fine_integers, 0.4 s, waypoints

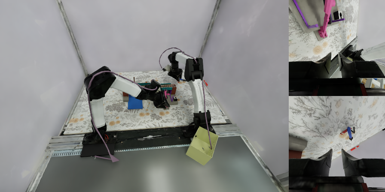R 491 -309 72, 20 -23 -95, 74 -60 30, 33. L 168 -126 88, 26 -73 -63, -20 -68 71, 28. Camera -381 67 707, 73 -6 -69, -8 -100 0
49086,-30891,7231,25714,12097,1133,3280,16782,-12601,8774,22805,-945,4073,2811

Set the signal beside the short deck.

52895,-31842,7444,21987,14041,407,3340,16798,-12633,8812,22805,-945,4073,2900
